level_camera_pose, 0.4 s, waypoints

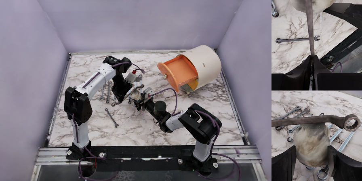R -12 843 472, -65 3 76, 76 -1 65, 54. L -104 807 435, 20 97 -16, 67 -26 -70, 6. Camera 954, -2 85 52, 100 3 0
R497711368435503576576499565054 L474702359520597484567474430006

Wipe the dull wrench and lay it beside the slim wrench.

R482708353422500562562499578049 L474702359520597484567474430000
